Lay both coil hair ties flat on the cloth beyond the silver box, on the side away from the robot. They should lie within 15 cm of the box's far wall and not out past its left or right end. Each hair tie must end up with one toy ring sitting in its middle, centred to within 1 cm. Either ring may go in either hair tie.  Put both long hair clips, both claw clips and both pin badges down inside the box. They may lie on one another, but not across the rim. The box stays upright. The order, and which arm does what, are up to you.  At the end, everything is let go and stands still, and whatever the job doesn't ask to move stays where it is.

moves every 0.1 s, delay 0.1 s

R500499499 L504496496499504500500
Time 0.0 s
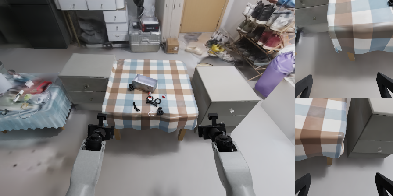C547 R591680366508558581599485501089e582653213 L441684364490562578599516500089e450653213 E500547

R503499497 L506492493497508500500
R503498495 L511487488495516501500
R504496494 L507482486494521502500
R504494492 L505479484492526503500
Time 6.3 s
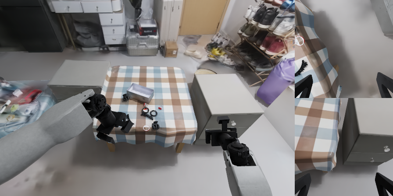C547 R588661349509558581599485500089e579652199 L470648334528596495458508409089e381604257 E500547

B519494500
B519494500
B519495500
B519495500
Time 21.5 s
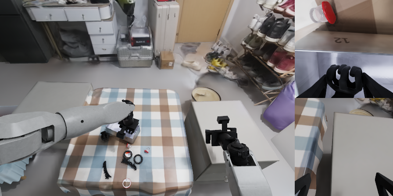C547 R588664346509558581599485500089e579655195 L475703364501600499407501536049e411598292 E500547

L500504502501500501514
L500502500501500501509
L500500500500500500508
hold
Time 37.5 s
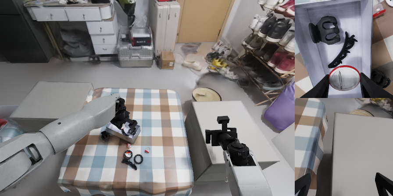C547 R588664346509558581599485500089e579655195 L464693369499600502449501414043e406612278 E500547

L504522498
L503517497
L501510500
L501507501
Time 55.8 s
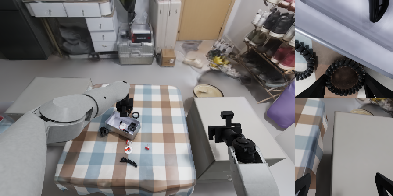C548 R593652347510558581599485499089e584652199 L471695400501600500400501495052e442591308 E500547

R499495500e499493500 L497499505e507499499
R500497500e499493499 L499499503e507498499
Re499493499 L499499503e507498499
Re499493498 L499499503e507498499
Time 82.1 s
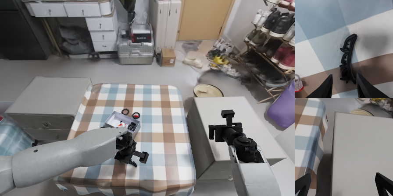C548 R593650346510558581599485499089e584652199 L482689320501600501465501406033e391605267 E500547

L501517498
L501511499
L500506500
L500505501
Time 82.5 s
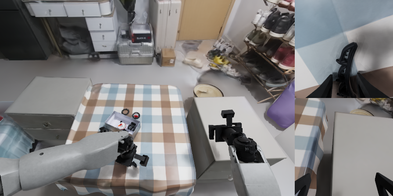C548 R593650346510558581599485499089e584652199 L482694319501600501465501406033e393608266 E500547

L500503500500500501467e503506496
L500501500500500501467e503505497
L500501498499500500481
L499501498499500500481
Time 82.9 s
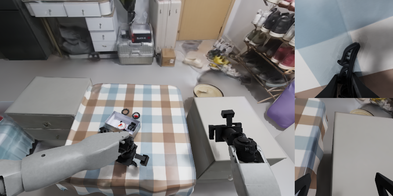C548 R593650346510558581599485499089e584652199 L482695320500600502465502407020e394609265 E500547

L499500498499500500481
L499500498
L499500498
L499500498
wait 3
L500492499
L500484499
L500467504
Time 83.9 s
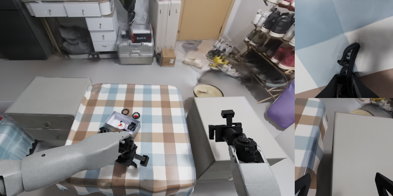C548 R593650346510558581599485499089e584652199 L483695318500600498464498407020e393608266 E500547

L499451511
L493445535504504500490
L488447552504510500490
L484464568505517500490e505482522
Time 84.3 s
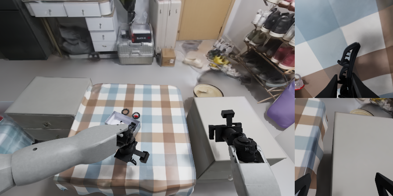C548 R593650346510558581599485499089e584652199 L481679324500600496457497410020e392603270 E500547

L484477575505522499490e512488524
L482490574503524500490
L488492569501525500490
L490489568502522499490
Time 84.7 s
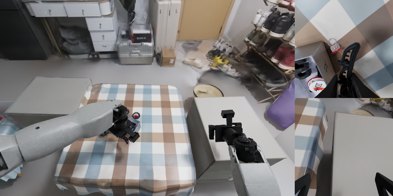C548 R593650346510558581599485499089e584652199 L473675347499600498433498426020e395598278 E500547

L490486568503518499490
L492492552503511499490
L496499538503505500490
L501505519
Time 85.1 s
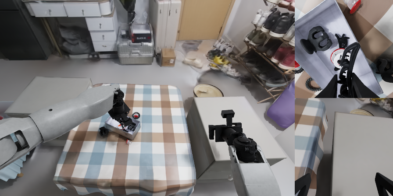C548 R593650346510558581599485499089e584652199 L468674370499600499418499442020e403596287 E500547

L505507508
L504505504
L503503504
L502500504
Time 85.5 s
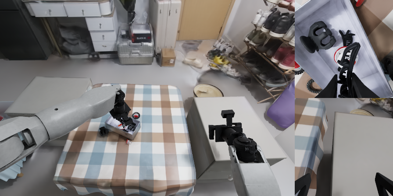C548 R593650346510558581599485499089e584652199 L469678371499600499418499443020e406597288 E500547

L502497504
L503495504
L503495504
L502496503
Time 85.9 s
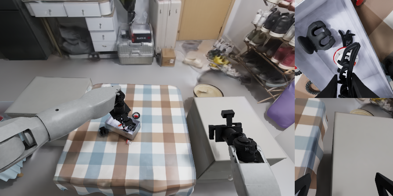C548 R593650346510558581599485499089e584652199 L469679371499600499418499443020e406597288 E500547

L502497503
L502497502
L501497501
L500498501
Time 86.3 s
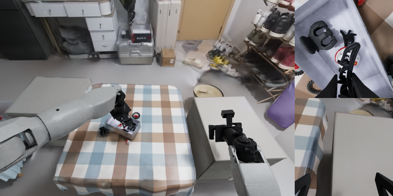C548 R593650346510558581599485499089e584652199 L470678371500600500418499443020e406597288 E500547

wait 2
L499507500
L499514500
L499517500
L500519497
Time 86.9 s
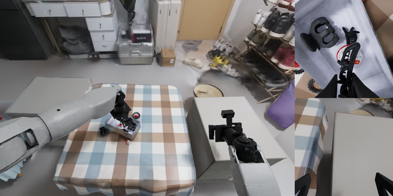C548 R593650346510558581599485499089e584652199 L469681373500600501418501443020e407598288 E500547

L501516497
L501512498
L501507498500500499514
L501503498500500499508
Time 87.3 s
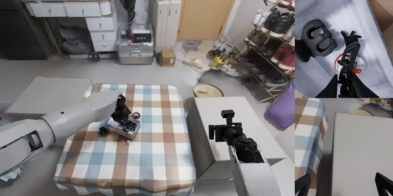C548 R593650346510558581599485499089e584652199 L470686372500600501418501443020e408600288 E500547

L499501498499500500507
hold
hold
hold
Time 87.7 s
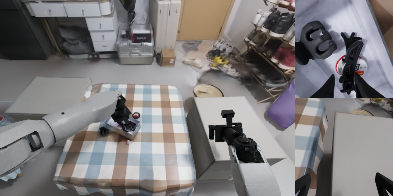C548 R593650346510558581599485499089e584652199 L470686372500600501418501443028e409600288 E500547

hold
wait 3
L500491500
L500483500
L495468497502502501500
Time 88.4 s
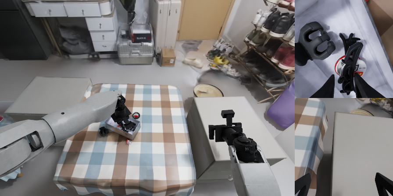C548 R593650346510558581599485499089e584652199 L470685371500600499417499444028e407599287 E500547

L489455497504503501500
L470467492510510505538
L468485492511511506538
L460499482511514508526
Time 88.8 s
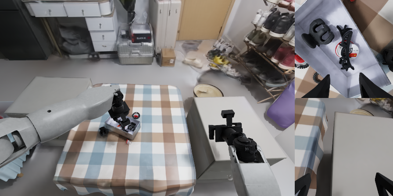C548 R593650346510558581599485499089e584652199 L464672370496599512411502454060e398594284 E500547

L471503481509512506506
L471501480511514505500
L477499486509511503500
L467499483511512505500
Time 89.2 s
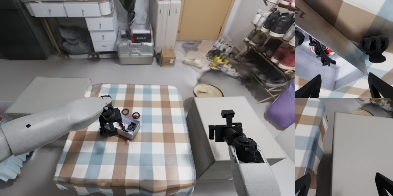C548 R593650346510558581599485499089e584652199 L454673364494596527404502472065e386590274 E500547

L473500486509510504500
L476508484505506502500
L479514488502503501500
L488514493
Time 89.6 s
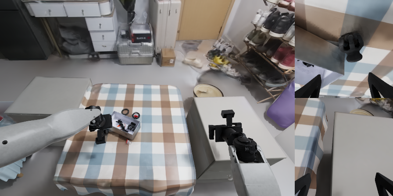C548 R593650346510558581599485499089e584652199 L445675360494593536402501481065e379587266 E500547

L495513495e500507494
L500509499e502508497
L502509499
L503507497
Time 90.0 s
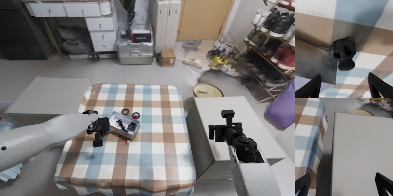C548 R593650346510558581599485499089e584652199 L442679359494593537402500482065e378589264 E500547

L503502499
hold
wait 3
L501507500
L501515500
